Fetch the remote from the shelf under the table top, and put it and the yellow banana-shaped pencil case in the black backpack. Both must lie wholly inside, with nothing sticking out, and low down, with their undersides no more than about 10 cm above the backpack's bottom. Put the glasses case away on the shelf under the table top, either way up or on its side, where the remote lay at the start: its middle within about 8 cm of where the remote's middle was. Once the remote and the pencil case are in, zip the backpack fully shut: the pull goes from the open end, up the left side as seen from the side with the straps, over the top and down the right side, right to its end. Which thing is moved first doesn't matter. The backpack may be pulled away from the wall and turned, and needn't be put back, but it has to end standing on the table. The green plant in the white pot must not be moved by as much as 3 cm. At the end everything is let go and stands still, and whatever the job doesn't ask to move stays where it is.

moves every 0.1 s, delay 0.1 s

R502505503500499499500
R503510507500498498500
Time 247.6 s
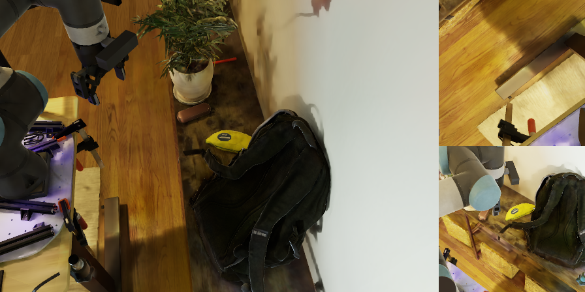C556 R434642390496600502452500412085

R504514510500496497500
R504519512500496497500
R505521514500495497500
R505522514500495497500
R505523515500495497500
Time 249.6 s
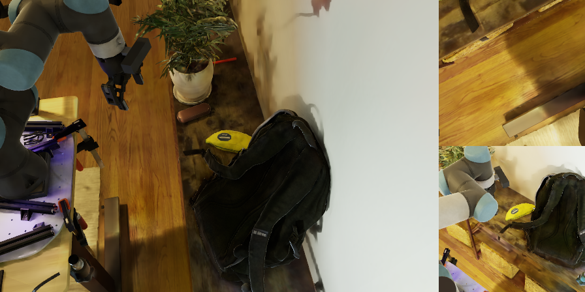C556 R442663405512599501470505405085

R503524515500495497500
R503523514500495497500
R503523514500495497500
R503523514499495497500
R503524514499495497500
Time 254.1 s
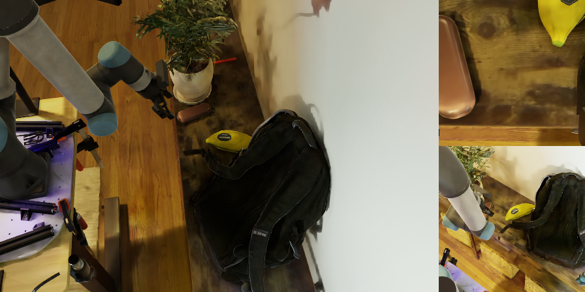C556 R459717443545588513518505402085

R505521514499495497500
R505521514499495496500
R505521514499495496500
R505521514499495496500
R505520514500495496500
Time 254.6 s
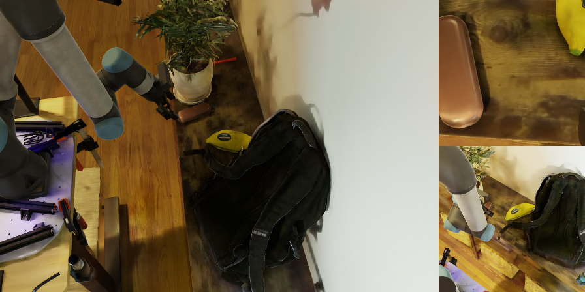C556 R461723447548586514523503403085

R503516510500496497500
R503515510500496498500
R503514509500496498500
R503514509500496498500
R502514509499497498500
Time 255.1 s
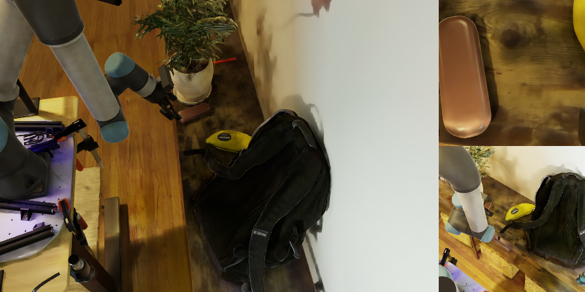C556 R462727450550585516527503404085

R502514509499497498500
R502513508499497498500
R502512507500497498500
R502511506500497498500
R501510505
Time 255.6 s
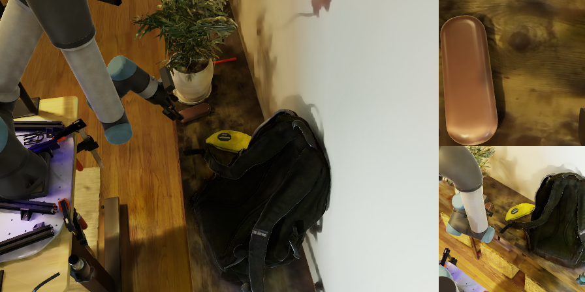C556 R463731452552584518530501405085

R501509505
R500508505
R500507505500498499500
R500507504
R500506503
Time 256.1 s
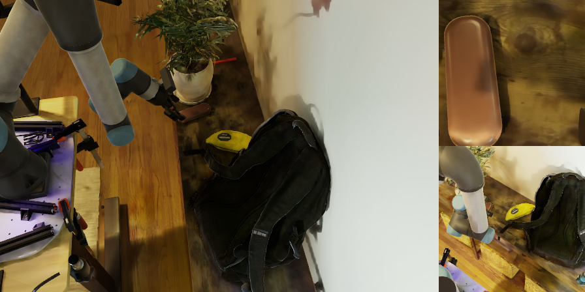C556 R464733454553583519532501405085

R500506503
R500506503
R500505503499499500500
R500505502
R499505502499499499500
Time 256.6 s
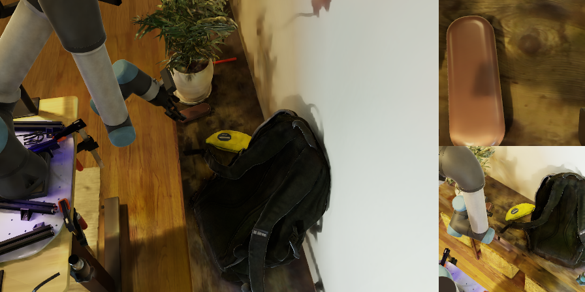C556 R465734455553583519533501406085

R499505502
R499505502
R500505502
R500505502500499500500
R500505502
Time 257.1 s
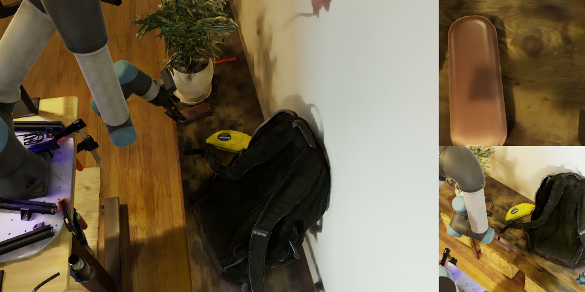C556 R465736456554582519533500406085

R500505502
R499504501
R499503501
R499502500
R498502500
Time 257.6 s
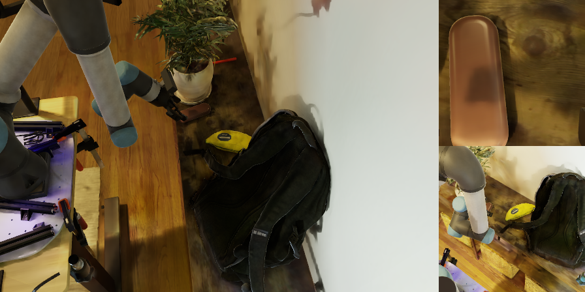C556 R465737456554582520534500406085

R498502500
R498502500
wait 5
R502503504501498497490
R504506509502496494490
R507509514503495492490
R509510517504494490490
R510511518504494490489
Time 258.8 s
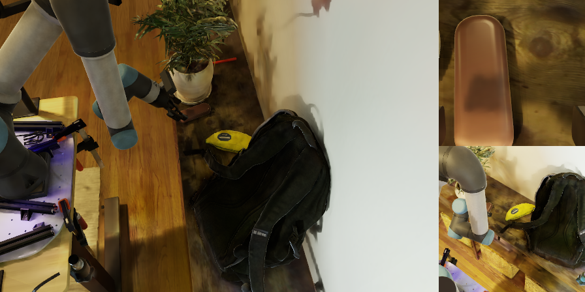C556 R466738458556579523537500407075

R510512517504494490491
R509513517504495490491
R509513515504495491491
R508511514504496492500
R506511510503497493500
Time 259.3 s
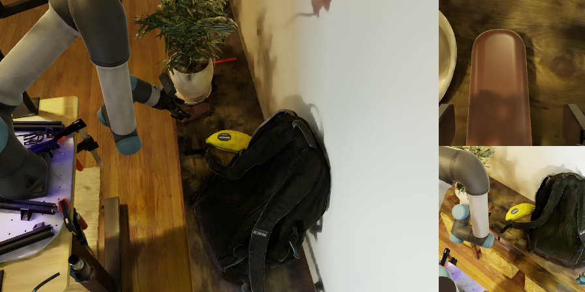C556 R468742463562572529542500409066

R505511507503498494500
R504512505502498495500
R503512504502499496500
R503511503502499497500
R502510502501500497500
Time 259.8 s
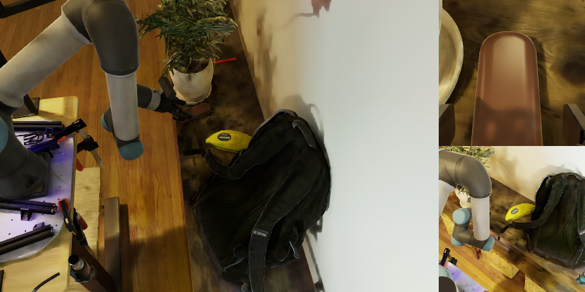C556 R469746465565568532544500410066

R502508502
R502507501
R502506501501500498500
R502506501
R502505500
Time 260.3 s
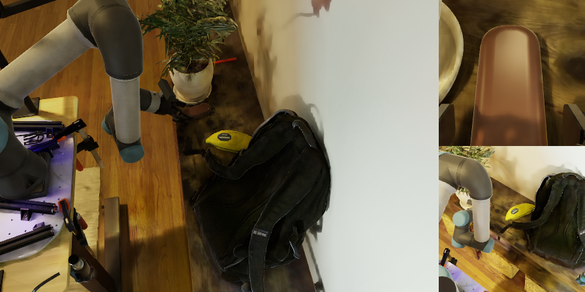C556 R469748465566567533544500410066

R502505500
R503505500
R503504500501500498500
R503504500
R503504500
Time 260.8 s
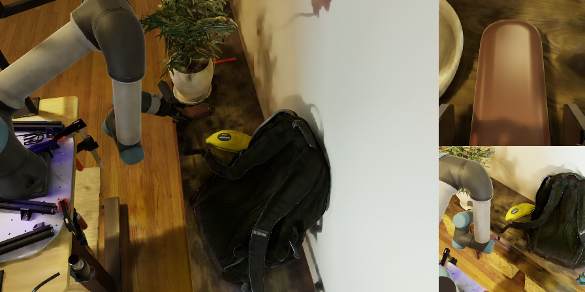C556 R469750465567566533545500411066

R503504500
R503503500
R502503500
R502503500
R502503500
